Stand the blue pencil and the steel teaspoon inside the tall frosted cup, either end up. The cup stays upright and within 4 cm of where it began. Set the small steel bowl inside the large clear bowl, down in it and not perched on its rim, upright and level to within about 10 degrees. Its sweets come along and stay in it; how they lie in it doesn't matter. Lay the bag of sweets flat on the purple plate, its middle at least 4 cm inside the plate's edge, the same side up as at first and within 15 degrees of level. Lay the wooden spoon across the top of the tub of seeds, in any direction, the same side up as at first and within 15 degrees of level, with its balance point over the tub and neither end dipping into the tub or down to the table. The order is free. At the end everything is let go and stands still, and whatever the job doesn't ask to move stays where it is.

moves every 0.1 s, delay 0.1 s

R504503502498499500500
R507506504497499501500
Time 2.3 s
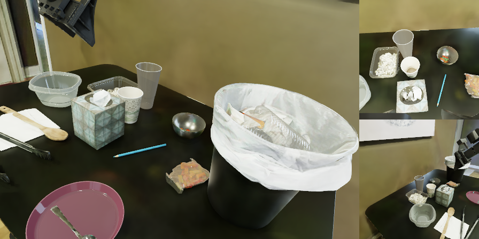C532 R449541384547565560579499439075

R517516510492497503500
R527528514487495504500
R539544518482492506487
R545551520480489507487
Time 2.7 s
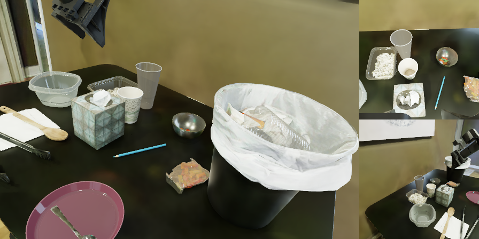C532 R457546388544571555581496441063

R551554524481485507483
R553555527483483506486
R554555528486481505483
R554556528489480504494
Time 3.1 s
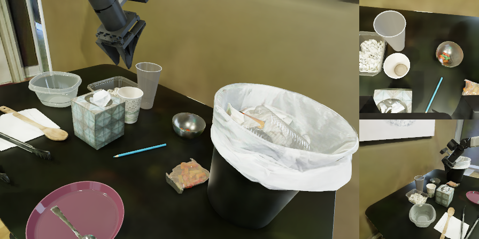C532 R475562397531583546588493453039

R554556527492480502495
R554558527494480501500
R549558525495481499500
R545558523497481498500
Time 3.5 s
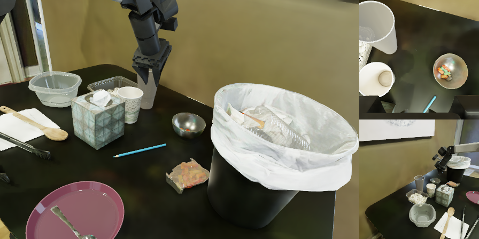C532 R494577408524585546595490470033

R537555518498483498500
R532551514499486498500
R522546508499489499500
R515542504498492500500
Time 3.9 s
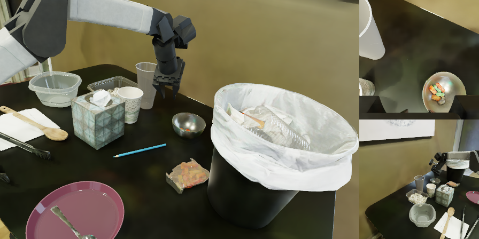C532 R506590414521584550597486483033

R508534502498494501500
R505528500499496501500
R502524498499498502500
R500523496498499503500
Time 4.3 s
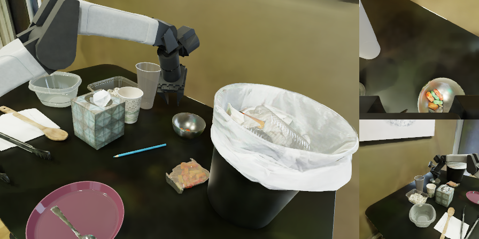C532 R509593416521582553598483487033

R497525493496499504500
R497524494496499504500
R497524494496499504500
R497524494497499504500
R498522494497499503500
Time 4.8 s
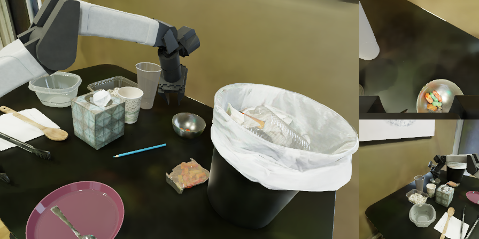C532 R508595416520583552598484487033

R498515495498500503500
R498510497
R497508498
R497505499
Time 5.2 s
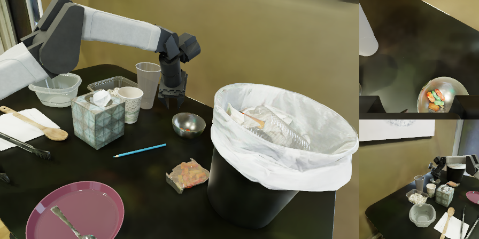C532 R508598414518584551598486488033

R497502499
hold
R499498501
R501495502
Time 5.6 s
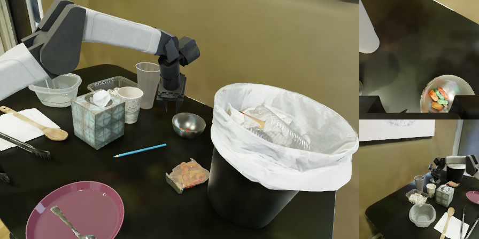C532 R507600414517585550598487488033

R501495502
R501495502
R501495502
R501495502
R501495502
R501495502
R501495501
R501495501
R501496501
R501496501
R503499500
R503503500
R504509499
R504517497
R501524494499499501500
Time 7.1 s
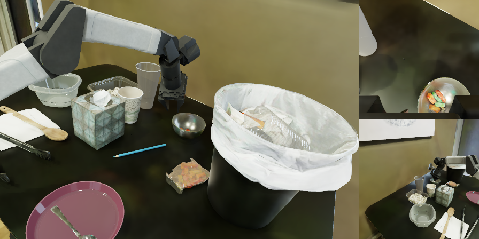C532 R509599416520583552598484488033

R499531492498499502500
R497529490497500503500
R498522492497500503500
R498517492497500503500
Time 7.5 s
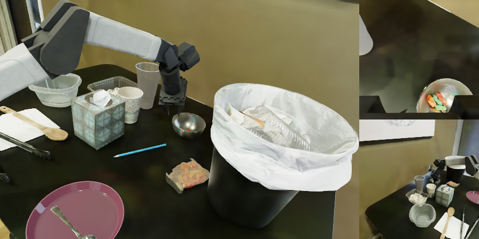C532 R510604415520583552598484488033

R498517493497499502500
R498516493497499502500
R498517493497500503500
R498517493497500503500
R498516493497500503500
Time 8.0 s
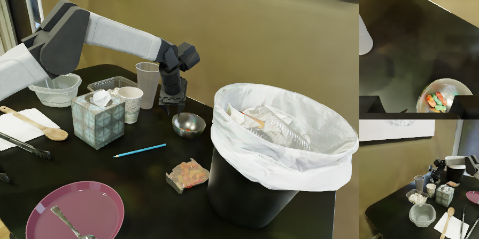C532 R510604415520583552598484488033

R499515494498500502500
R499512496
R499507498
R498505499
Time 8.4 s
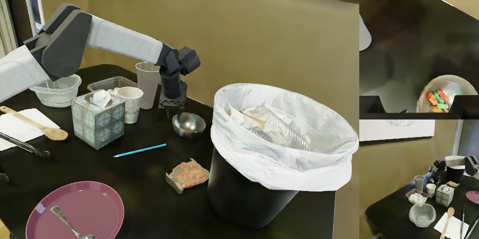C532 R510606414519584551598485488033

R498505499
R498505499
R499503500
hold
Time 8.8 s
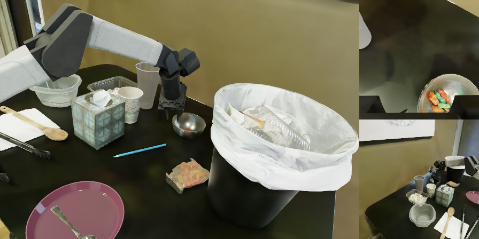C532 R509608413518584550598486488033

R500500500500500500467
R499500500500500500467
R499500500500500500482
hold
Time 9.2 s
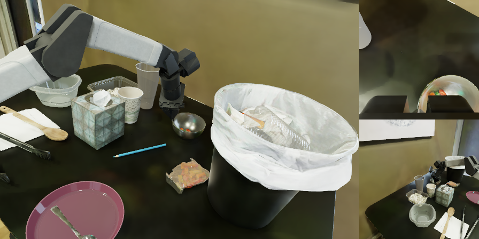C532 R509608413518584551598486488002

hold
hold
hold
hold
hold
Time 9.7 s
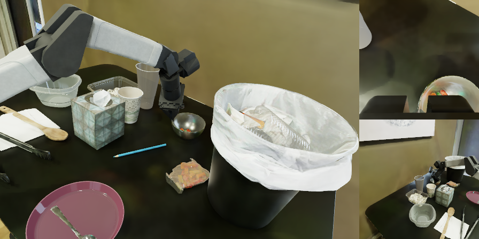C532 R509608413518584551598486488002

R501498500
R501498500
R501498500
R501498500
R501498500
R500498501
R500497501
R500498501
R500498501
R500498501
R501498500
R501498500
R501498501
R500498501
R501498501
R501498500
R501498500
R501498501
R500498501
R501498501
R501498501
R501498501
R502498501
R502498501
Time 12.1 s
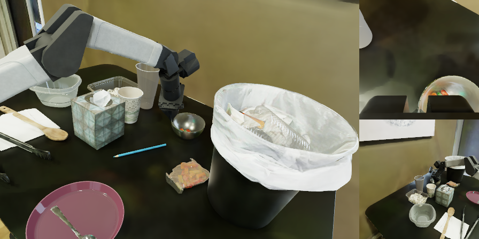C532 R509608413517585550598487488002

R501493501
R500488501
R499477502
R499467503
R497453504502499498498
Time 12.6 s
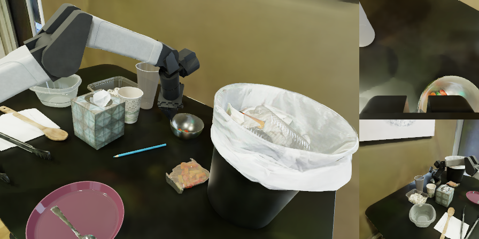C532 R507607411515586548599490489002

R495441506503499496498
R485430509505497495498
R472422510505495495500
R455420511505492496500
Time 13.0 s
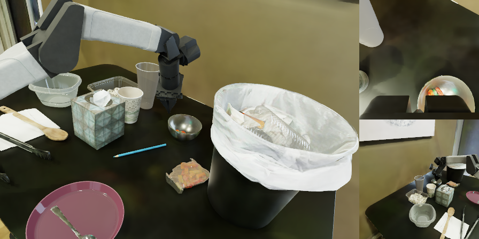C532 R504593411514587548599489490000

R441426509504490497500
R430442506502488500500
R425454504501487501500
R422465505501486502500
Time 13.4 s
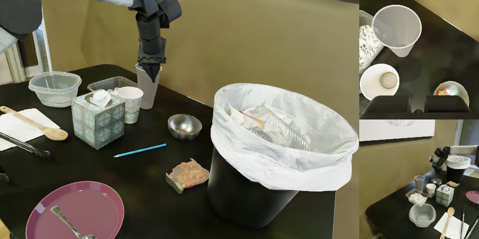C532 R484571414511585551599487501000

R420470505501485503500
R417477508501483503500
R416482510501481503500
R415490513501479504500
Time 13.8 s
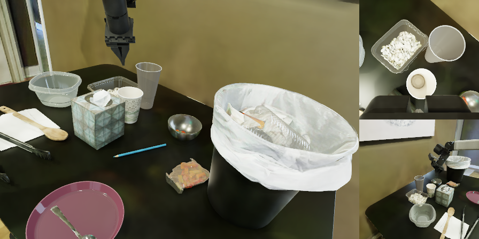C532 R459564417501586552598488518000

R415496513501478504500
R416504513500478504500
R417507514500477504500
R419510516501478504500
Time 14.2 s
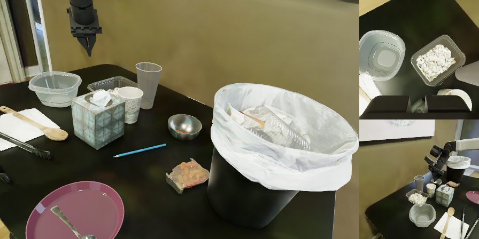C532 R431565423486587548591493541000

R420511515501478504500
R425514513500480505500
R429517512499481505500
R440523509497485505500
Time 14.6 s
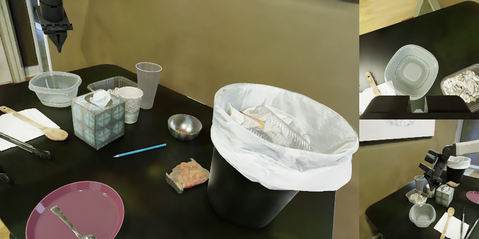C532 R406567429473585545580494560000

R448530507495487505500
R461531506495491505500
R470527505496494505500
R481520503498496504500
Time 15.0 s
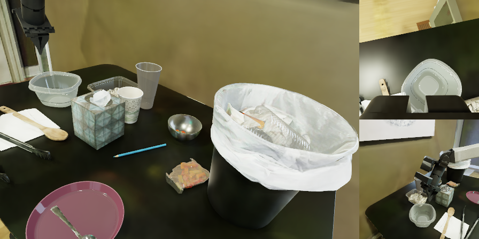C532 R393573431466586538572498569000

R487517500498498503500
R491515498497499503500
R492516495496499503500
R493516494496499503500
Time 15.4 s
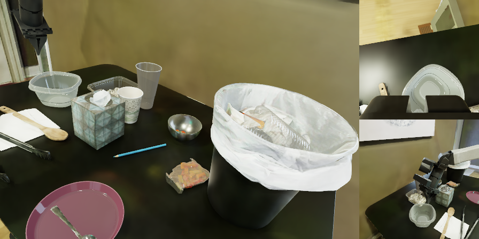C532 R391574433465585539571497570000

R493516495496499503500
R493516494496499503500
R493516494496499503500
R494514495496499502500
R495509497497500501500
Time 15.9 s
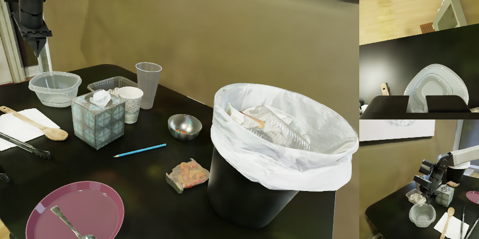C532 R390577431463585537571500571000

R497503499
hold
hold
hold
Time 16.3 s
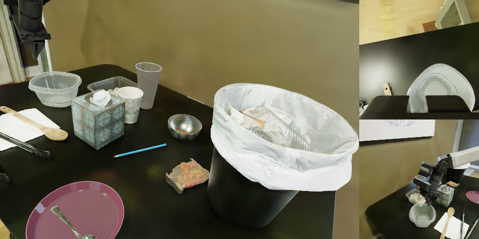C532 R389578431462585536571502571000

R506499499
R511499498500501499500
R526499496499502497500
R539499494499503495500
R560499491499504492514
R573498491499505489507
